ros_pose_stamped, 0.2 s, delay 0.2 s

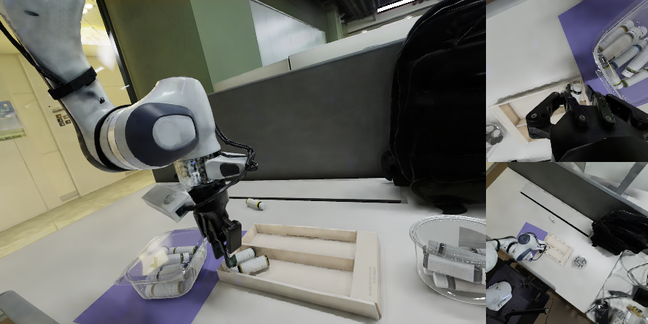R 465 -40 52, -2 0 -100, 36 93 -1, 36. Camera 154 -334 341, 82 52 -24, 48 -85 -22
pose: {position: {x: 0.4652, y: -0.0401, z: 0.0522}, orientation: {x: -0.182, y: -0.983, z: 0.002, w: 0.011}}
gripper: {position: 0.0363}

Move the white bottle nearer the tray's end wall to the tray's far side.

pose: {position: {x: 0.4724, y: -0.0402, z: 0.0349}, orientation: {x: -0.181, y: -0.983, z: 0.001, w: 0.000}}
gripper: {position: 0.0365}
